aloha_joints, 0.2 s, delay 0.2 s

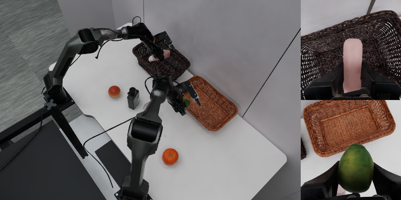R joints 34 108 -80 -29 55 67, 394 -141 151, 39 -15 -91, -30 -95 2, 58. L joints -14 130 -110 -1 48 3, 540 160 121, 41 -13 -90, -29 -96 0, 31. Camera -82 -496 1119, 34 40 -85, 76 -65 0
[-0.247, 2.271, -1.919, -0.024, 0.843, 0.044, 0.31, 0.596, 1.880, -1.390, -0.504, 0.955, 1.175, 0.58]

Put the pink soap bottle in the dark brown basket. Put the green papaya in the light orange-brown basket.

[-0.257, 2.398, -1.914, -0.003, 0.702, -0.014, 0.00, 0.485, 2.055, -1.606, -0.515, 0.907, 1.054, 0.17]
